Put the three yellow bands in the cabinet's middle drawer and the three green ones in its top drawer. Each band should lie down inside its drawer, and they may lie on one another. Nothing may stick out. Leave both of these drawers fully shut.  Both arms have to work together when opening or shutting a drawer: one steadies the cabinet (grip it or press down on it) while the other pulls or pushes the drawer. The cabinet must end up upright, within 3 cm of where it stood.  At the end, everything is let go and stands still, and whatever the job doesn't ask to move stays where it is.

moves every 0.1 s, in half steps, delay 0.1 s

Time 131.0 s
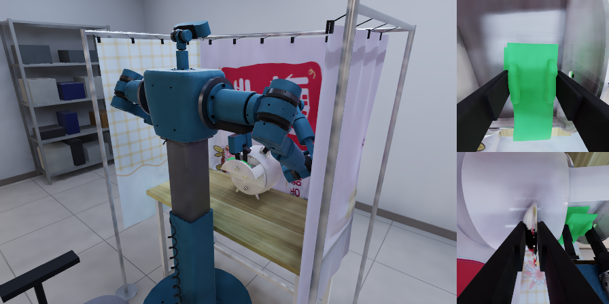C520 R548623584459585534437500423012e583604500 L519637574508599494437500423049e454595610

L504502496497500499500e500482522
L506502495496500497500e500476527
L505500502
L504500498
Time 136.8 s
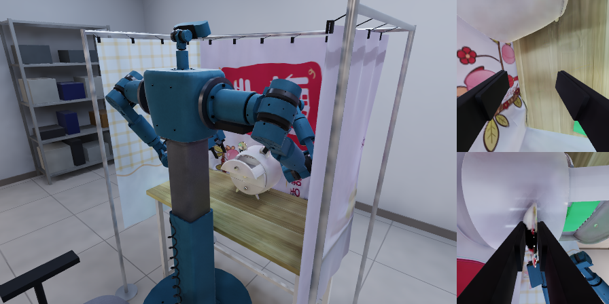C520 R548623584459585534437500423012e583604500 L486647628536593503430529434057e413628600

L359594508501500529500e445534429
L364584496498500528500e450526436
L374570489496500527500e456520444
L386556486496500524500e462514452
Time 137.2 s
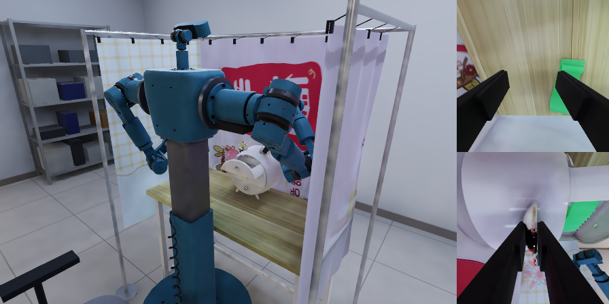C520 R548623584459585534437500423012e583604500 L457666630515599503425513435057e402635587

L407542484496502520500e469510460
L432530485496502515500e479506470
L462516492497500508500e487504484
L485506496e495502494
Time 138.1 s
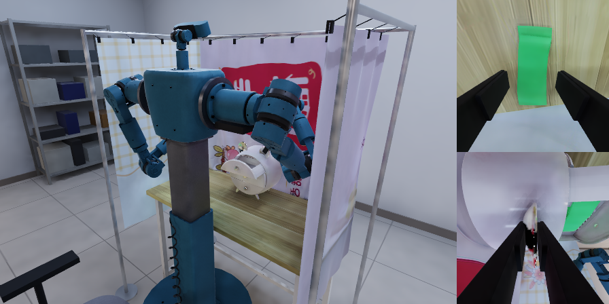C520 R548623584459585534437500423012e583604500 L439675627501600500423501436057e396637578

L494514505500502500515
L493516508501502502505
L493516508
L494516505500502500500
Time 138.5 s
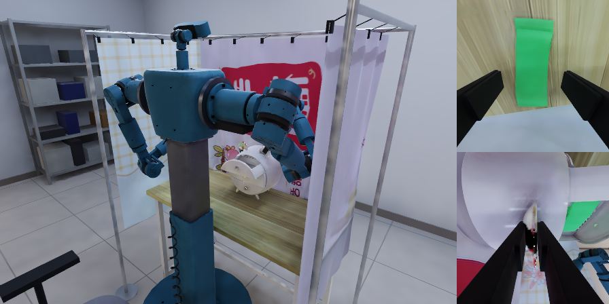C520 R548623584459585534437500423012e583604500 L437678628500600500423500437071e394638578

L494516505e477500507
L492514506e478500509
L492514506500502500500
L496516504
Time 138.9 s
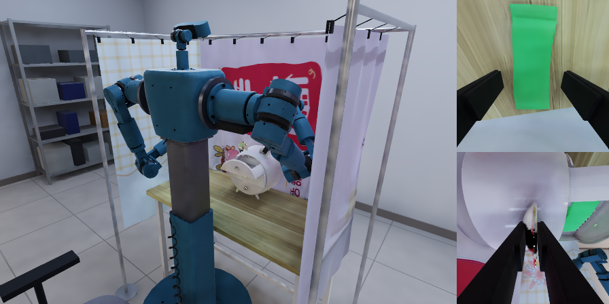C520 R548623584459585534437500423012e583604500 L436681629500600500422500438071e391638579

L496516504
L496514502
L496512502501502502500
L496510502
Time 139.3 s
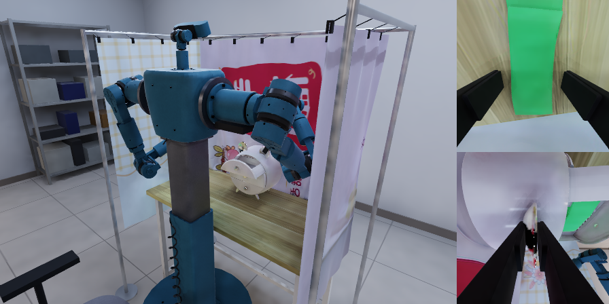C520 R548623584459585534437500423012e583604500 L436684630500600500421500438071e389638579

L498510501
L498510501
L498508501
L500508500
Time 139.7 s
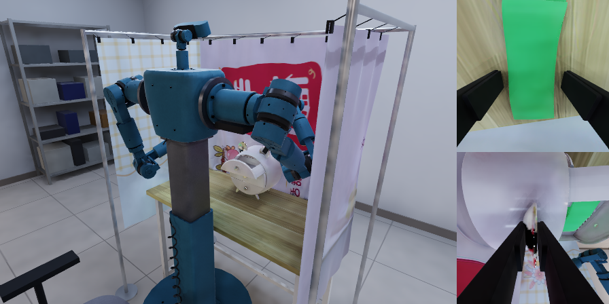C520 R548623584459585534437500423012e583604500 L436686630500600500421500439071e388638579

L500504500
L497502499
hold
L498502501
L500502500
L500502500
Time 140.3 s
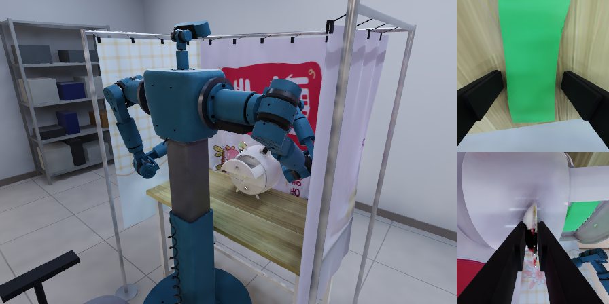C520 R548623584459585534437500423012e583604500 L436688630500600500421500439071e388638579

L498502501
L498502501
L500504500
hold
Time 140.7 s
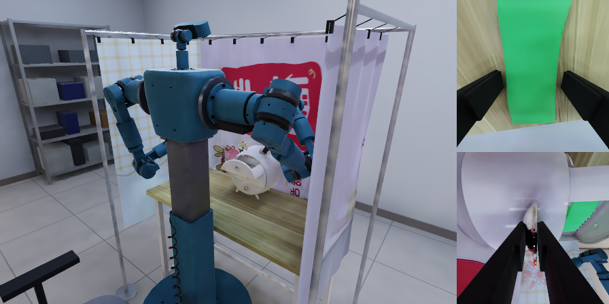C520 R548623584459585534437500423012e583604500 L436688630500600500421500439071e388638579

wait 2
L500498500
L500496500
hold
L500500500500500500460
L500500500500500500460
L498500501500500500460
L498500501500500500460
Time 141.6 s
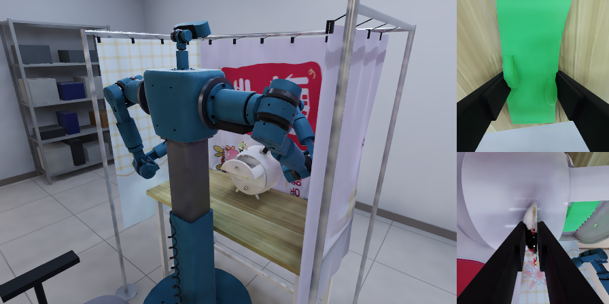C520 R548623584459585534437500423012e583604500 L436688630500600500421500439050e388638579

L500500500500500500460
L500500500500500500460
hold
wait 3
L504476498500500500505
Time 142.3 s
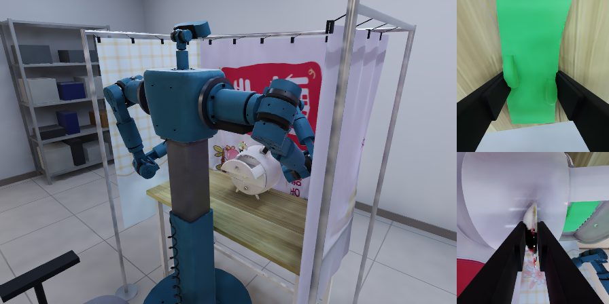C520 R548623584459585534437500423012e583604500 L436688630500600500421500439050e388638579

L505452497
L538438487507498487500
L571430476514496475500
L580432464500494473500
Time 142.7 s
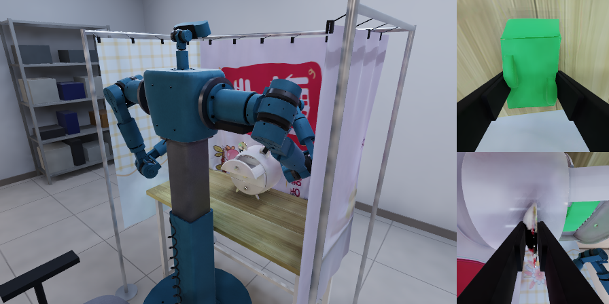C520 R548623584459585534437500423012e583604500 L441677628506600504422507438050e393638578

L583438461484492472500
L587438463481490471500
L589436462481490471500e552490510
L588436465481490471500e540490513
